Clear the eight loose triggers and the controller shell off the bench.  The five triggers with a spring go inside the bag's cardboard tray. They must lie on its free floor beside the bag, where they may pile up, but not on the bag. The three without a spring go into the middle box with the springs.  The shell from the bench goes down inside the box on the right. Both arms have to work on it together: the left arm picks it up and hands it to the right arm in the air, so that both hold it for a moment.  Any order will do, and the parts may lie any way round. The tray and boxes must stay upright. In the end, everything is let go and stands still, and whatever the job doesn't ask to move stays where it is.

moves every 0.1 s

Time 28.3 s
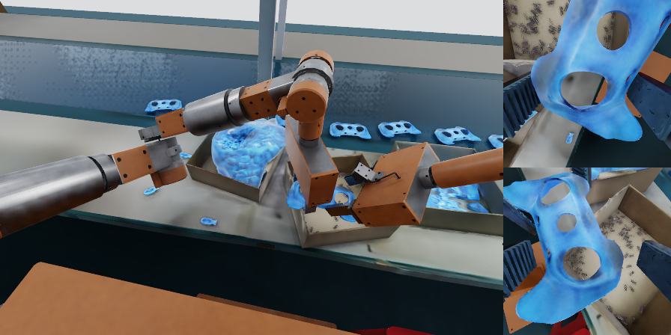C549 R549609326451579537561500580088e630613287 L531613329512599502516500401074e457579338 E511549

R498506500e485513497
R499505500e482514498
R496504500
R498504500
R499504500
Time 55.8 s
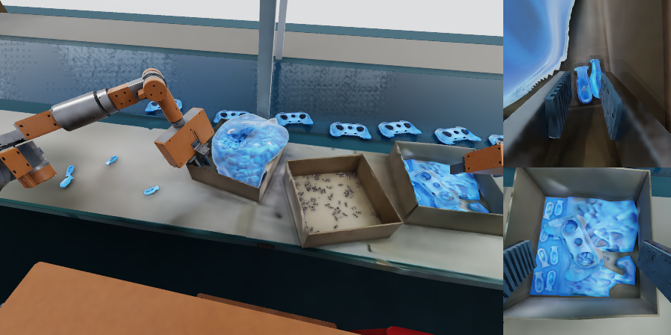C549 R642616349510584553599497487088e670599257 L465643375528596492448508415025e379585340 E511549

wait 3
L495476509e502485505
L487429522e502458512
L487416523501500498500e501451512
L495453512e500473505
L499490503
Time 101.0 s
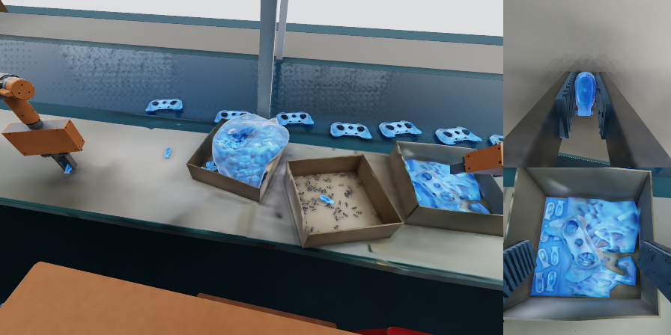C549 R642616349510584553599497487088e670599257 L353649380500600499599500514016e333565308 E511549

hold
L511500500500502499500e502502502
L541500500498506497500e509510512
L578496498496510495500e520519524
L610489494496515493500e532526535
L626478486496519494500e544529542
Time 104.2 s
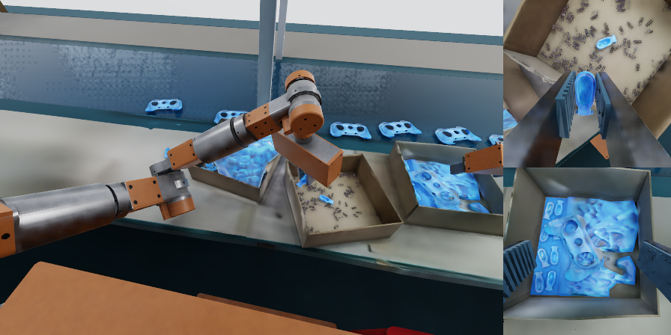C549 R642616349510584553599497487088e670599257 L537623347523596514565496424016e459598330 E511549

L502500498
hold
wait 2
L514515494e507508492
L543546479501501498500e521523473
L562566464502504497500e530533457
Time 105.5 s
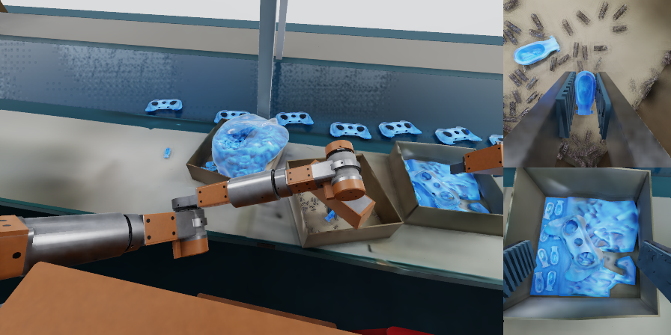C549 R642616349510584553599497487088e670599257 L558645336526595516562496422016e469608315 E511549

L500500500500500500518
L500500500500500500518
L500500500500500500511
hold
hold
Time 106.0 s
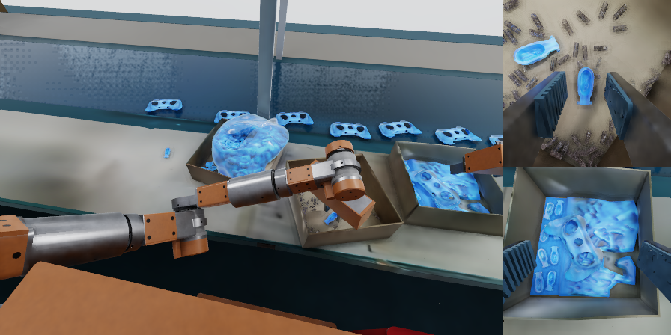C549 R642616349510584553599497487088e670599257 L558645336526595516562496422033e468607317 E511549

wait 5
L492493505499499500500e495497507
L471473517498497502500e485486522
L447449529497494504500e474473538
L435433532498493504500e467463544
L438433528500495503500e468462539
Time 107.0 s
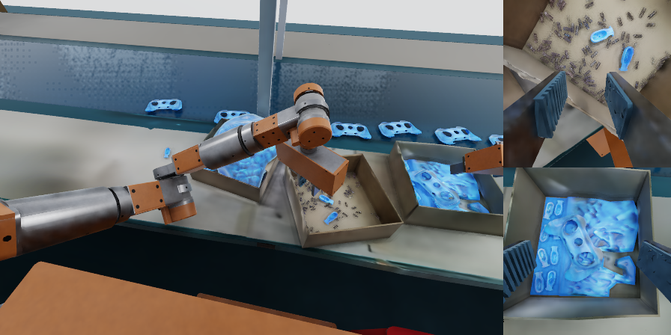C549 R642616349510584553599497487088e670599257 L536624345519597513568496427033e459598329 E511549

L458453518501498502500e478473525
L483479508e491488510
L497496502
hold
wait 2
L488500507499496501500e491497505
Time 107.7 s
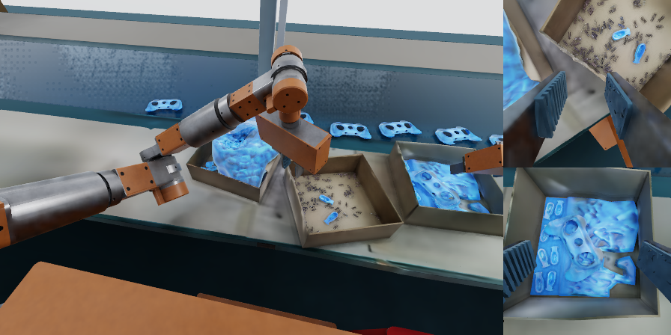C549 R642616349510584553599497487088e670599257 L527615349518597514570498428033e451590336 E511549

L458500525496487505500e469488518
L422494542493476508500e444476530
L399482550492468509500e426465533
L395472544492467508500e422459527
L409468532494471506500e431462517
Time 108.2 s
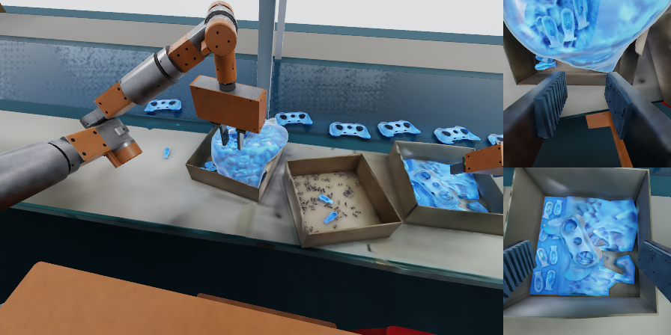C549 R642616349510584553599497487088e670599257 L485608367500600504595501468033e425578348 E511549

L440476518497481503500e454474508
L476490508499493501500e480489503
L495499502
hold
hold
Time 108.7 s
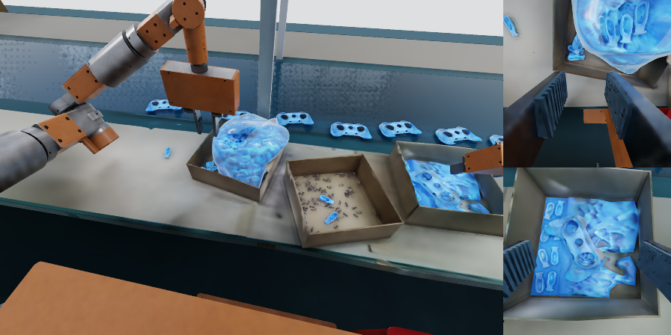C549 R642616349510584553599497487088e670599257 L473603371497600502598503480033e412572350 E511549

hold
L495509507499498499500e492502500
L478532526497494498500e471508498
L452560547496489498500e448514494
L424579559497485498500e433517489
L403583559500484500500e430514483
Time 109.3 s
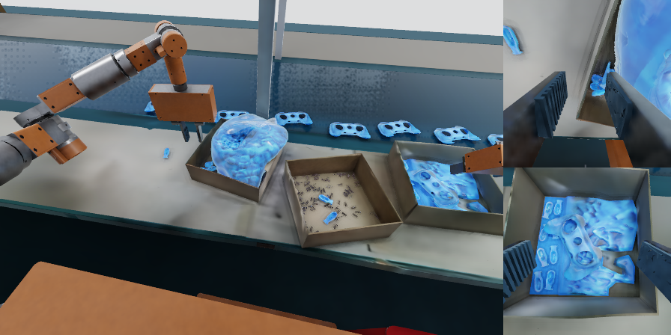C549 R642616349510584553599497487088e670599257 L452629391503600498600497495033e394577347 E511549

L401570547502487503500e441509482
L428544526501492503500e463505487
L469517509500496501500e485502494
L494503501
hold
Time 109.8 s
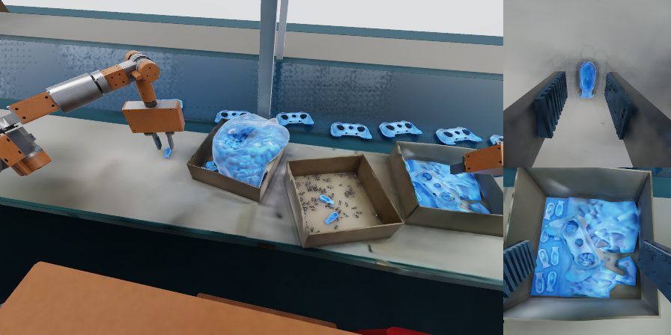C549 R642616349510584553599497487088e670599257 L427645401500600499600500506033e379579342 E511549

hold
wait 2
L500508501500501500500e501503500
L500521502500503500500e502509499
L500523501500503500500e503511498
L500512499e502506499
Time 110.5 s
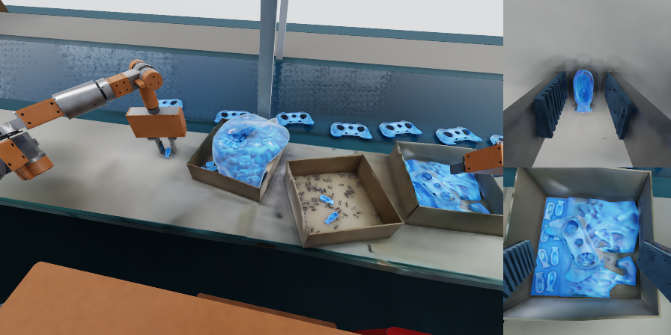C549 R642616349510584553599497487088e670599257 L428652401500600500600500503033e379582341 E511549

L500503499
hold
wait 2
L500500500500500500495
L500500500500500500495
L500500500500500500490
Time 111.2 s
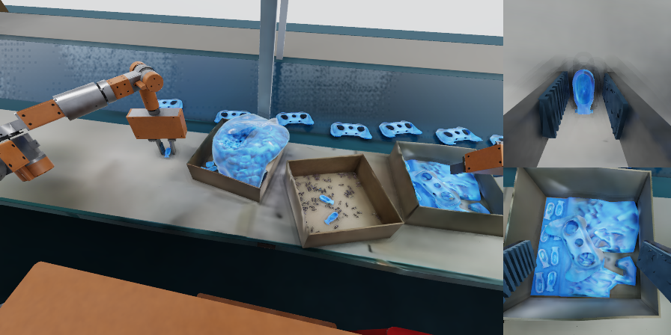C549 R642616349510584553599497487088e670599257 L428652401500600499600500503028e379582341 E511549

L500500500500500500490
L500500500500500500490
L500500500500500500490
L500500500500500500490
L500500500500500500492
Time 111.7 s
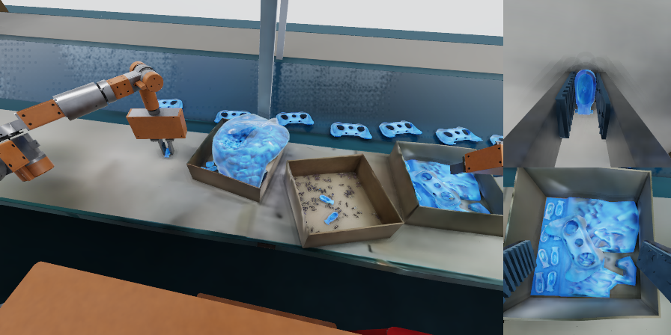C549 R642616349510584553599497487088e670599257 L428652401500600499600500503016e379582341 E511549

L500500500500500500492
L500500500500500500495
L500500500500500500505
L500494501
L500488501500501501500
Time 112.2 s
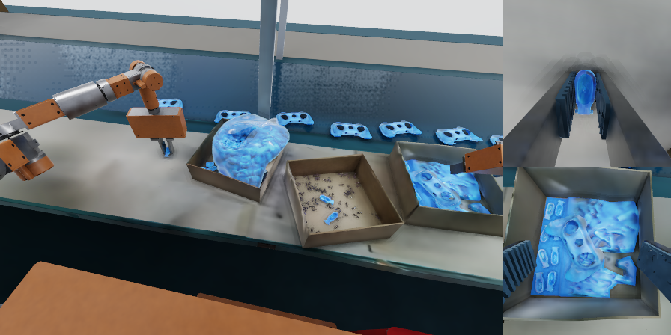C549 R642616349510584553599497487088e670599257 L428651401500600500600500503016e379582341 E511549

L500488501e507508500
L500494501e506511499
L502501499
hold
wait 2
L514490497499501499500e508499503
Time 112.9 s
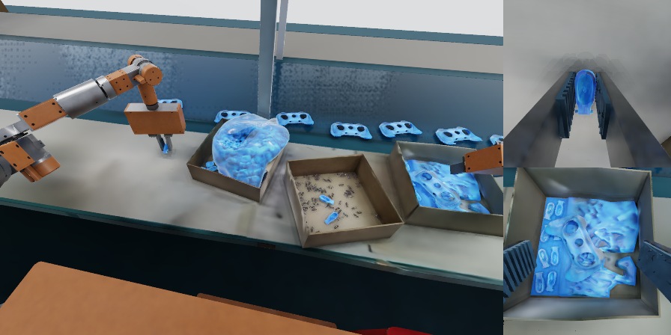C549 R642616349510584553599497487088e670599257 L428648401499600499600501502016e383583342 E511549

L548465488499505498500e529495511
L582435477500510498500e553488517
L597414466502513498500e570481518
L590409459503514499500e574476514
L569422460504512500500e565476508
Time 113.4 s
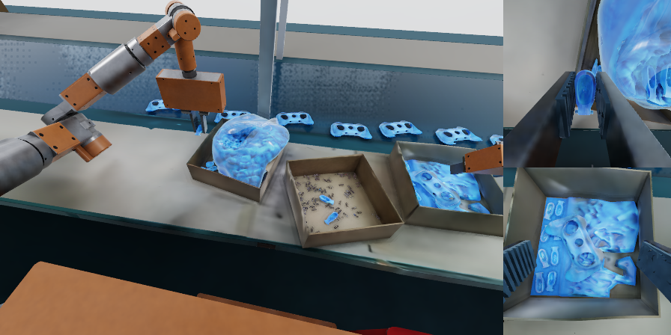C549 R642616349510584553599497487088e670599257 L468611386500600500599500483016e409577349 E511549

L542449472504508500500e542483503
L517479488502503500500e518493501
L503496498
hold
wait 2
L522502494501505499500e516502498
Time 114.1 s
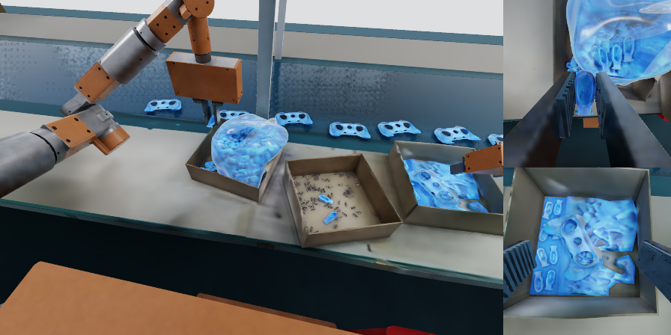C549 R642616349510584553599497487088e670599257 L476602381501600504597500478016e421573349 E511549

L571506476503517497500e551506493
L606507458505526496500e576507485
L590503458505522496500e565505484
L541500478502510498500e530502491
L508500496
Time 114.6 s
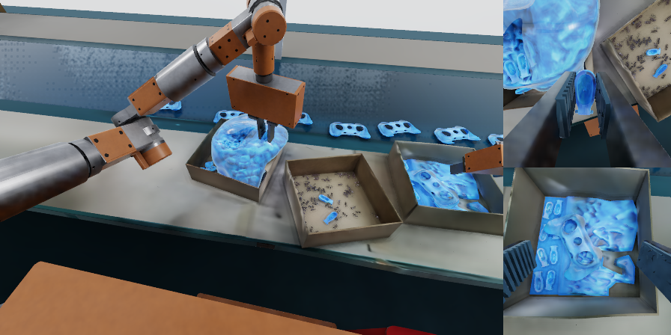C549 R642616349510584553599497487088e670599257 L511604366508599509587497450016e444575344 E511549

L500500500
hold
hold
L508507499e505503498
L530526494500504498500e517513491
L556548486501509497500e531526482
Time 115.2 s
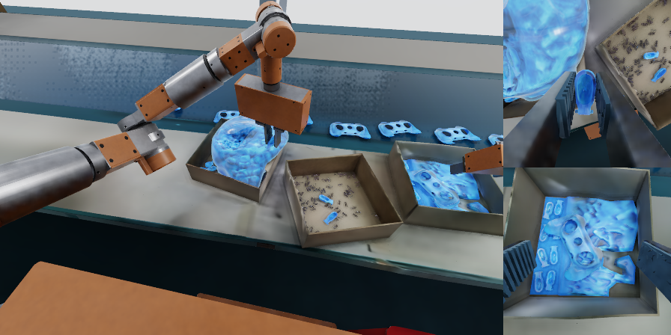C549 R642616349510584553599497487088e670599257 L519611366510599509585496448016e449579341 E511549

L575563476503513496500e542533472
L585568466504516495500e547535464
L584564459506517494500e546532460
L577552457507517494500e541526460
L561537462506514495500e533518465
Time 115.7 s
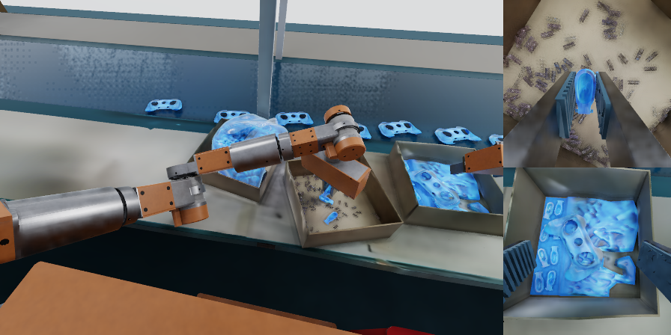C549 R642616349510584553599497487088e670599257 L560642349524596515566496425016e469594324 E511549

L537520474504509497500e520510478
L514507488501504499500e508503491
L502501497
hold
hold
hold
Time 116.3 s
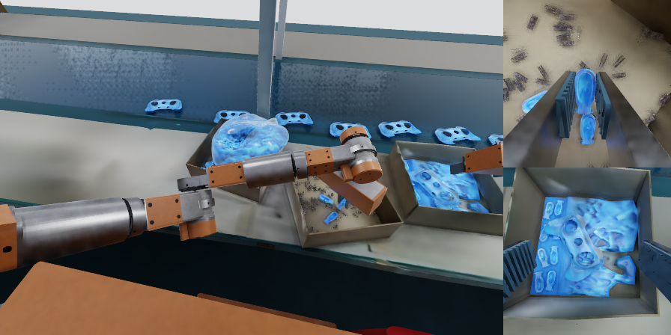C549 R642616349510584553599497487088e670599257 L568645344527595516561496421016e474596319 E511549

L500500500500500500518
L500500500500500500518
L500500500500500500511
hold
hold
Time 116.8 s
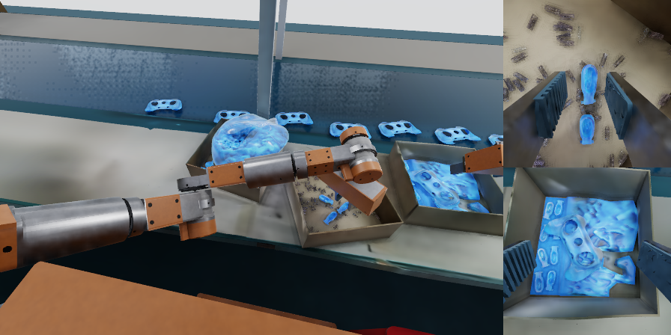C549 R642616349510584553599497487088e670599257 L568645344527595516561496421033e474594320 E511549

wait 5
L501485501e501489505
L501452503e503464516
L501427502e503444521
L500437501e502452516
L500471501e501477507
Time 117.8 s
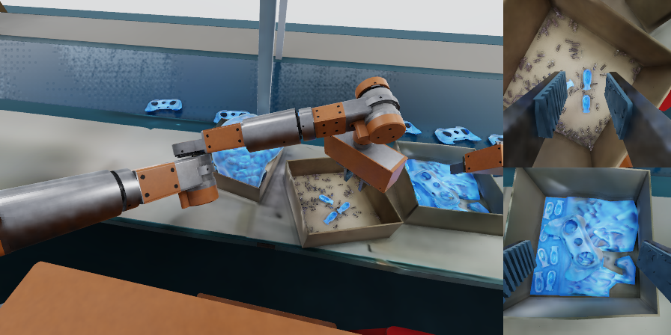C549 R642616349510584553599497487088e670599257 L568621344527595516561496421033e475579326 E511549

L500494501
hold
hold
hold
hold
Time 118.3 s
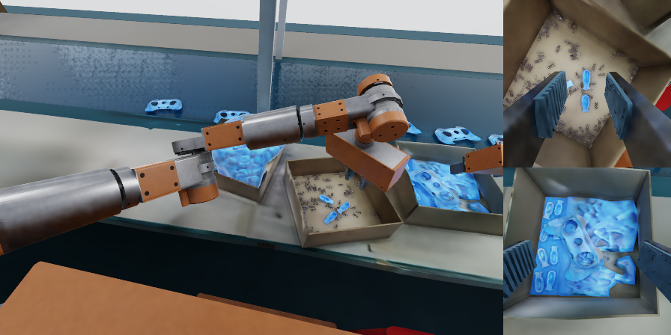C549 R642616349510584553599497487088e670599257 L568620344527595516561496421033e475577326 E511549

hold
hold
hold
hold
hold
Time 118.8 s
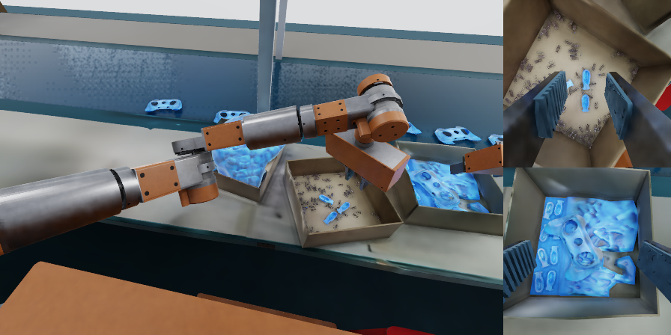C549 R642616349510584553599497487088e670599257 L568620344527595516561496421033e475577326 E511549

hold
hold
hold
hold
hold
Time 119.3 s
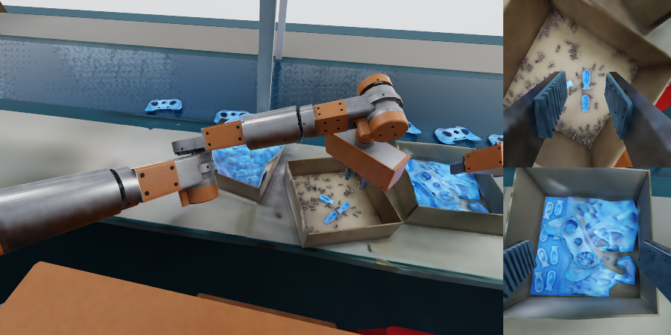C549 R642616349510584553599497487088e670599257 L568620344527595516561496421033e475577326 E511549

done
